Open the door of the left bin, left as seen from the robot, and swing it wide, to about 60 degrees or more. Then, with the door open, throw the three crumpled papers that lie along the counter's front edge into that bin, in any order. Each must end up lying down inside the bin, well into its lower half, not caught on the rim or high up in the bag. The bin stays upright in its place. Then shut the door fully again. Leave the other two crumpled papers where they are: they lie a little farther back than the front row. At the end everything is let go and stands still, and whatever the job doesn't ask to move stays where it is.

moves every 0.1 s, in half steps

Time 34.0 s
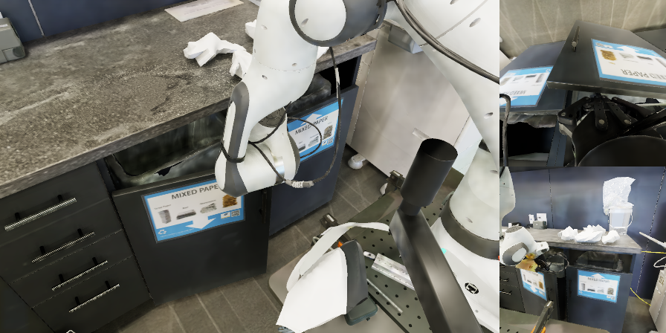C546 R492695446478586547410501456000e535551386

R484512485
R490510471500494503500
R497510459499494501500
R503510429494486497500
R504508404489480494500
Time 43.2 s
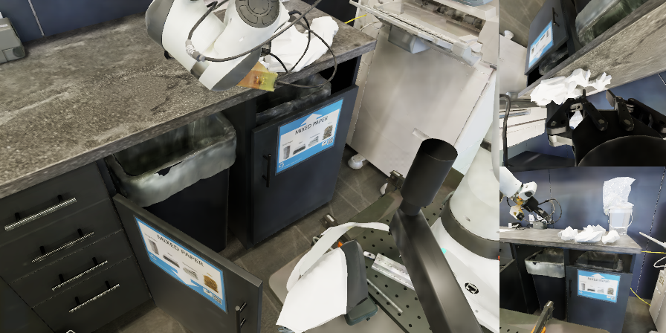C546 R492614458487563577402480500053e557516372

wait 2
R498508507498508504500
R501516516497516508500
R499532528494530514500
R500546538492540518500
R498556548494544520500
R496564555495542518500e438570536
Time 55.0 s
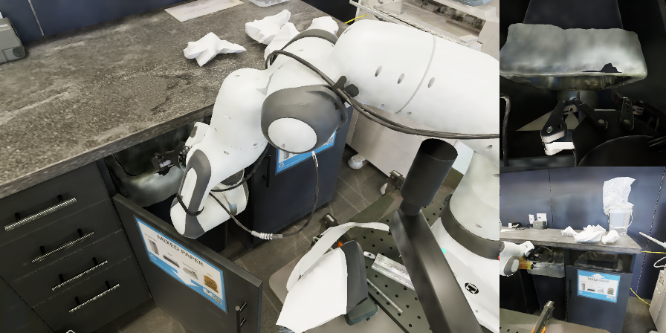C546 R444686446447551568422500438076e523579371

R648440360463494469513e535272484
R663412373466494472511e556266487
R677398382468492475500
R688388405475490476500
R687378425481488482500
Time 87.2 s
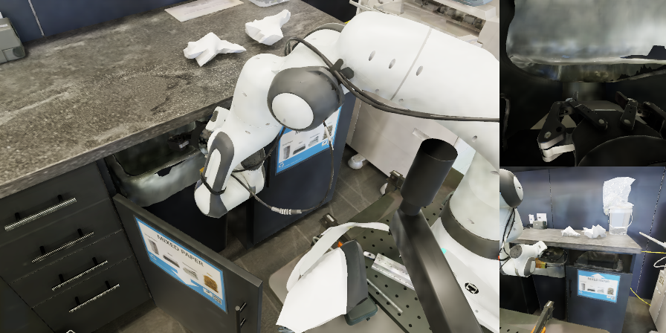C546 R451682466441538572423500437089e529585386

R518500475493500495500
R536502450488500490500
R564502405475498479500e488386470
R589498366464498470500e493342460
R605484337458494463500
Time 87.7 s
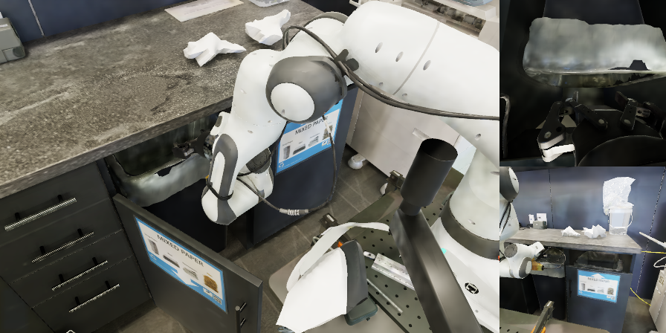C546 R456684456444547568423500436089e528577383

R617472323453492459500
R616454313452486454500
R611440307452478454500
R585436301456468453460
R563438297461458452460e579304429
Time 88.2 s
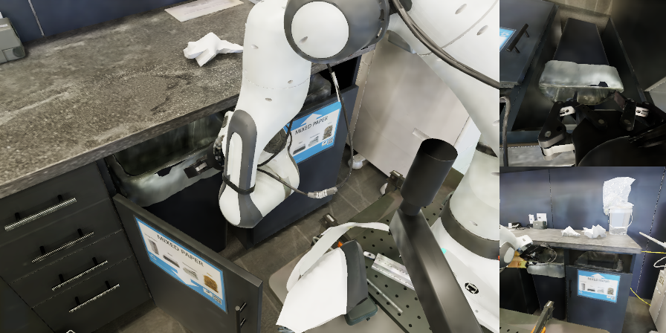C546 R468680427452574548429500430081e532548375

R540446302465450451460
R524454308468446451460
R516460332473450457460
R514464356479454462460
R521472396484464471460
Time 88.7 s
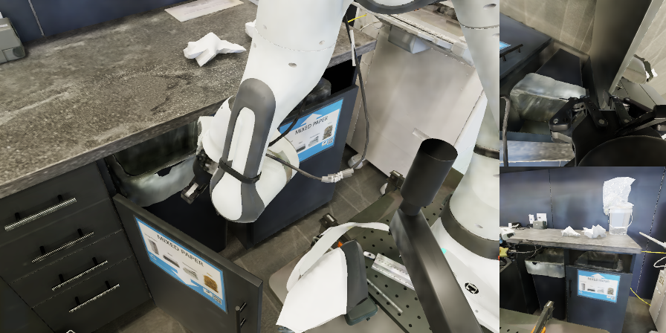C546 R467675395463591521450500413035e540528362

R524478426490472477460
R527486459494480484470
R528488477498486489479
R527490485497488491488
R526490490499490493500
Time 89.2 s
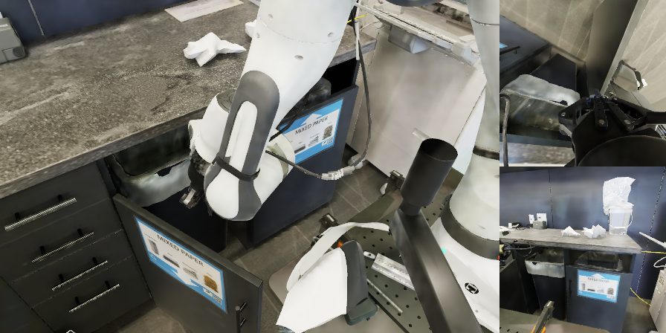C546 R467674390467593516455499411000e542525359

R525490488499490493500
R523488490499490493500
R520488489499492496500
R513488491499494499500
R507492493
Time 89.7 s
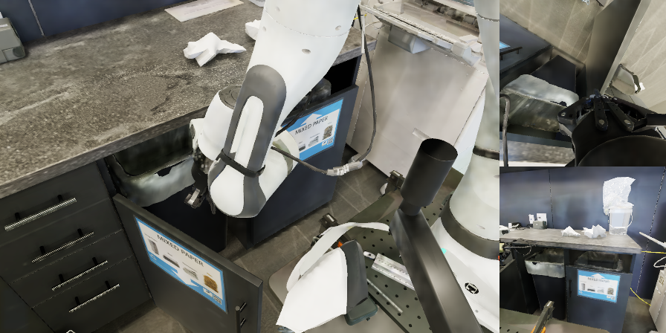C546 R470672388469594514459500409000e544523359

R503498497
hold
R496504501
R496504501
R496504501
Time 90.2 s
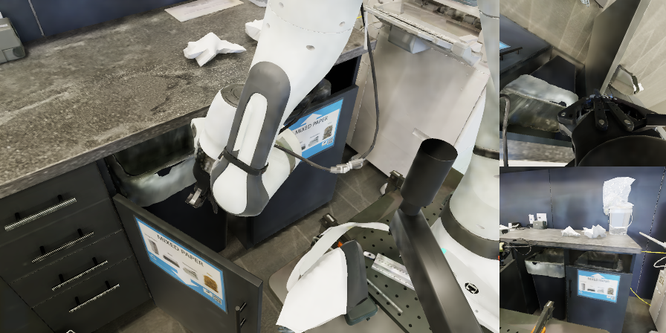C546 R471672388469594513460500409000e545522359

R496504501
R494504503
R494504503
R494504503
R494504503
R494504503
R494504503
R496504501
R496504501
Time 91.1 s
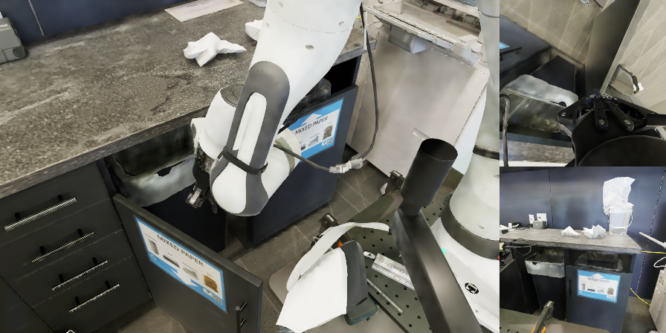C546 R470672388469594513459499409000e545522360

hold
hold
hold
hold
hold
R485500478499500496500
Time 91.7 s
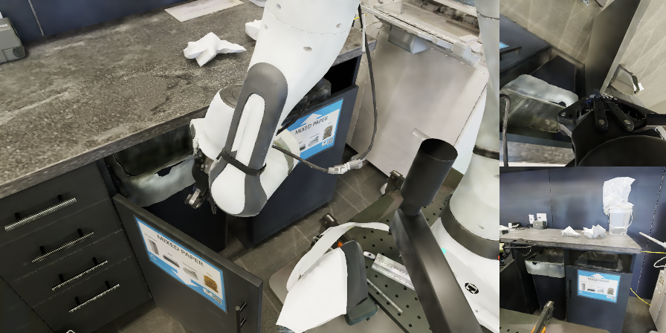C546 R470673388469594513459499409000e545523360

R469502455497500491500
R441506416494500484500
R418508385492504480500
R413520379489506480500
R415532388491508481500
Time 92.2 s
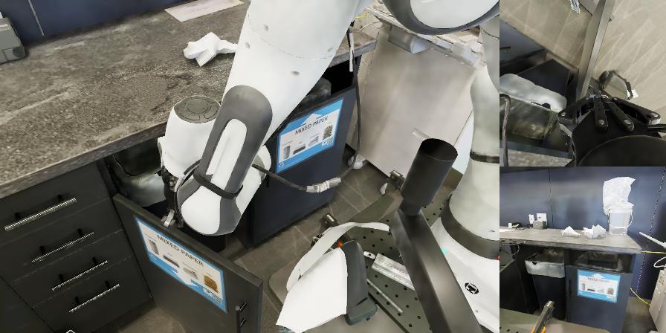C546 R459673371478597508463500407000e541526346

R440566430494510484500
R462596467496510487500
R485616498497510491500
R497624508497510494500
R497602508499510499500
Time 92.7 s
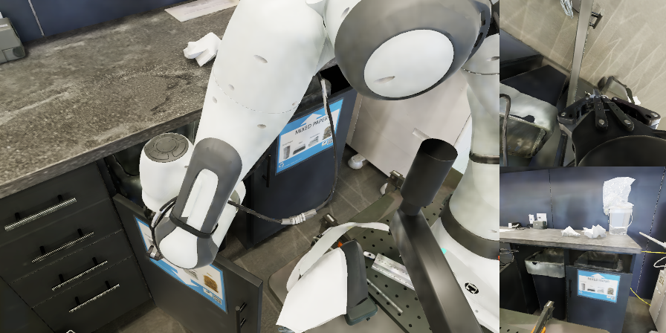C546 R455690365485599507462501407000e532537342

R494576508499508501500
R498542510499506501500
R505516514497506503500
R512500522497508503500
R519494526497506503500
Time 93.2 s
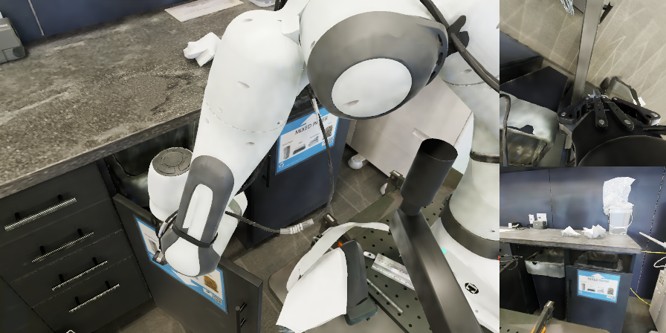C546 R455698369485598508460501408000e528544345

R529494528499506501500
R536494527
R548492529499508501500
R557490532497510503500
R577488554499516501500
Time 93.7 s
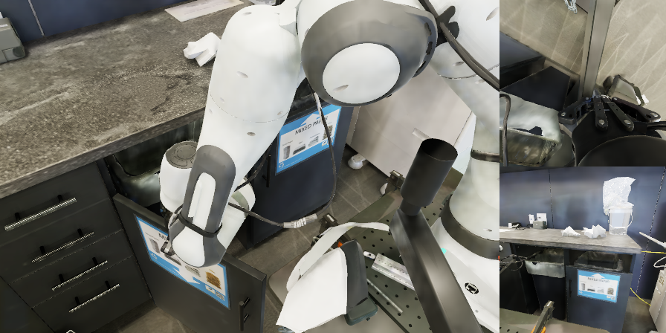C546 R459699375482598509457500410000e528544350

R596484574500520503500
R608486596501522501500
R615484609501524501500
R607482622501524501500
R598480627501524504500
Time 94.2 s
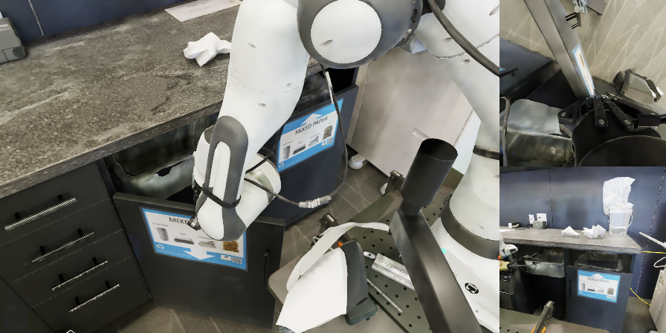C546 R473700395481597513445500416000e531543364

R580478628507524510500
R563478624512522516500
R547480615520518525500
R534486605524516529500
R525496597527516532500
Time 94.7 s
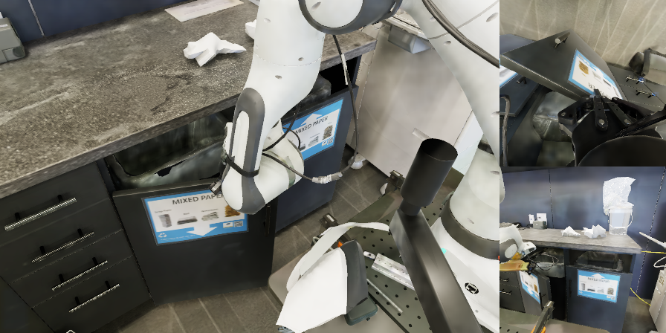C546 R482697421470591527435501424000e536545382

R516502597528516534500
R507504589526516531500
R495506586522516529500e492572535
R484506580517514525500e488566522
R479504577518512522500
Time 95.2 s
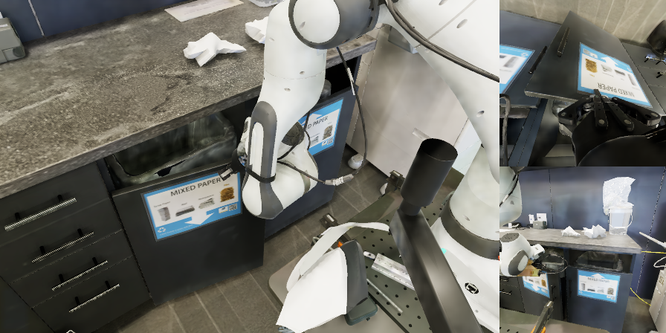C546 R484697437458579544429501430000e537557392

R477502573513512517500
R476502568512512516500
R479502557509510513500
R481500547507508510500
R484502539504506507500
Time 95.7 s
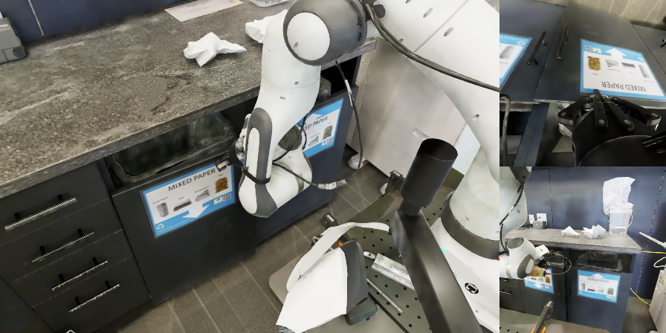C546 R481697448455573552426501433000e536564395

R486500535504506507500
R487500533503506506500
R489502532503506506500
R489502529501506504500
R491502525501504504500e489514488
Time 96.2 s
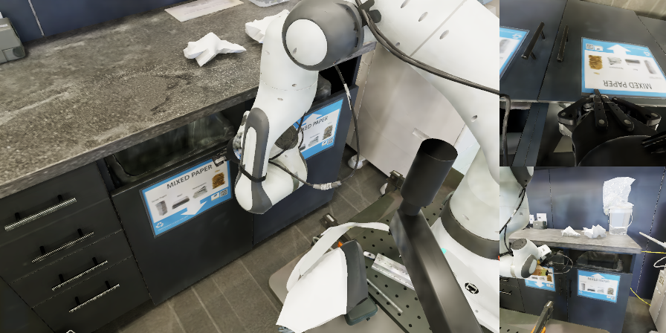C546 R479697453454571554424501434000e536566395

R494502520e489510488
R492500518
R491498517
R490496515
R488494514
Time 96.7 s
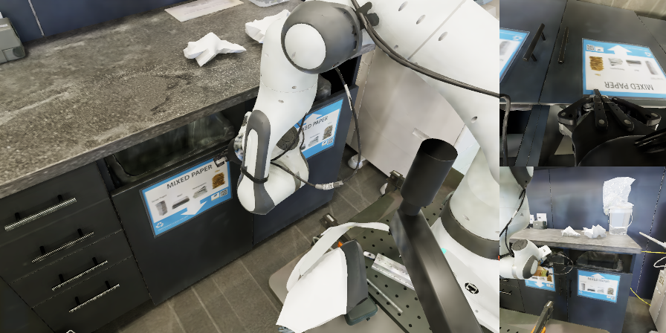C546 R480698453454571554424500435000e536567395

R488494514
R500484497501504501500
R512472481
R533446450499504499540
R557420423496506496540
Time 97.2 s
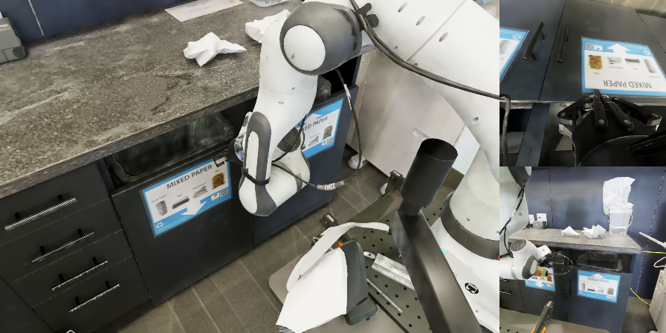C546 R480695451453569555424500435006e535564393

R576394408489506491540
R584374403486506488540
R581372414485506487540
R579378424485506487540
R570406435486504488540
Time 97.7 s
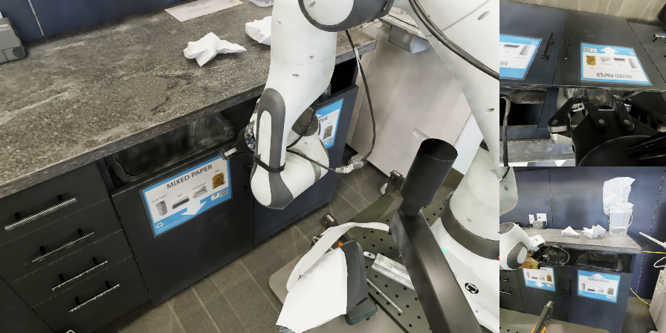C546 R488678441455573553423499436050e539545388

R560430444488504490540
R550458457490504490534e528428460
R540478466492504491525e517452468
R531488474493504493516
R525492480495504494507
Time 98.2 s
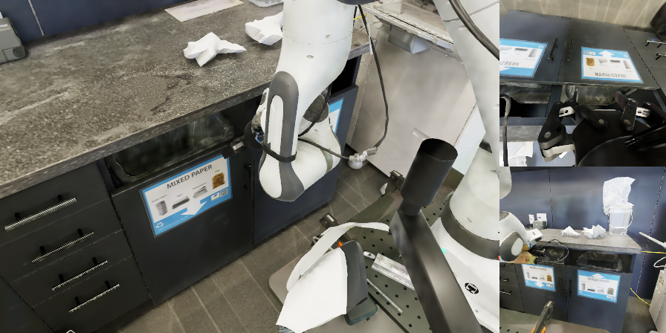C546 R492672436457575550424500436089e543536384

R523492484496504496500
R520490484496504496500
R517490487497504497500
R512490489
R506492495
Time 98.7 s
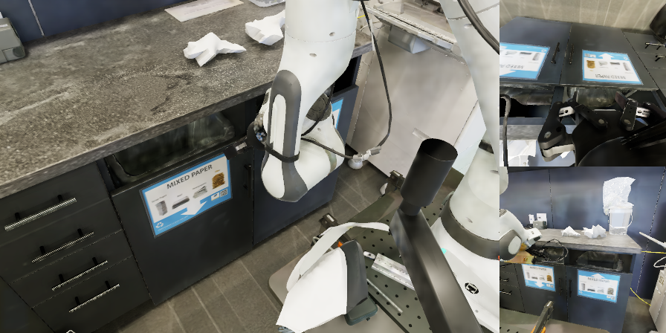C546 R495671434459577550423500437089e543534382

R503496500
R500500503
R500502503
R499504501
R499504501
R499504501
R499504501
R499504501
R499504501
R499504501
R499504501
R497504503
R497502503
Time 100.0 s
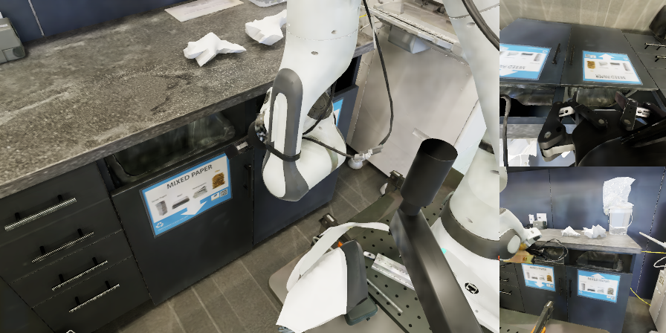C546 R496671434460577550422500437089e544533382

R497502503
R496500504
R494500503
R494500503
R497500503
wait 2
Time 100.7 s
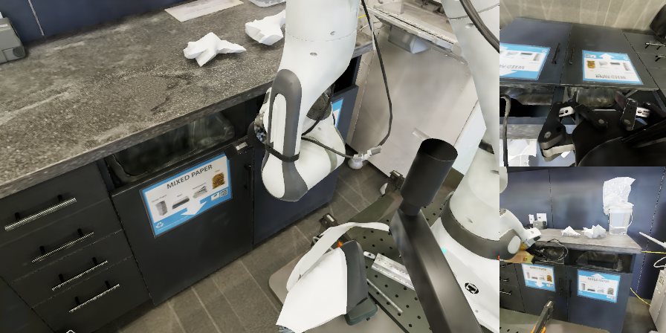C546 R495671434460577550422500437089e544533382

hold
hold
hold
hold
hold
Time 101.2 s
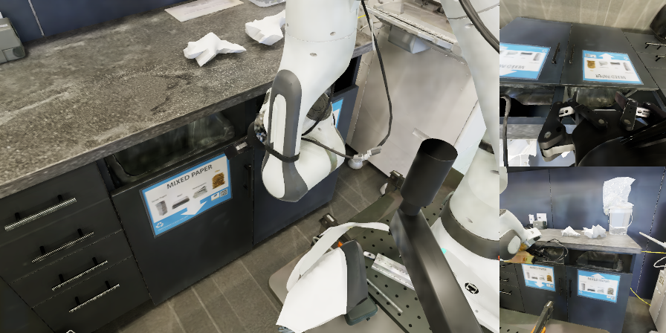C546 R495671434460577550422500437089e543534382

hold
hold
hold
hold
hold
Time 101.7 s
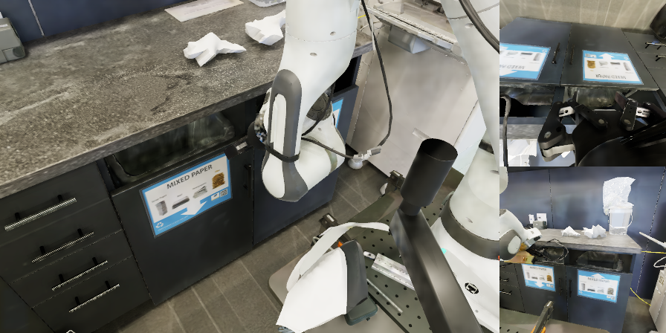C546 R495671435460577550422500437089e544534382

hold
hold
hold
hold
hold
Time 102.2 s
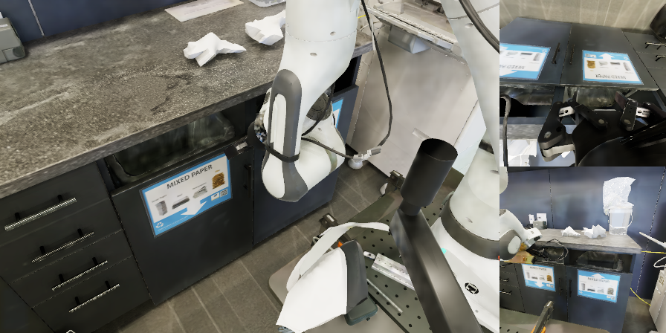C546 R495671435460577550422500437089e544534382

done
